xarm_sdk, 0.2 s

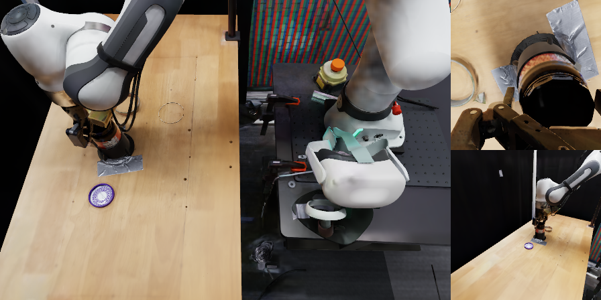R 671 111 99, 1 -1 -100, 18 98 0, 87. Camera 320 480 745, 3 -46 -89, -100 -7 0
arm.set_servo_cartesian([670.5, 111.2, 98.9, -179.8, 0.6, 169.4])
arm.set_gripper_position(841)

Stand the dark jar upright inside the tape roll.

arm.set_servo_cartesian([669.0, 110.6, 97.0, -179.6, 0.7, 169.4])
arm.set_gripper_position(849)
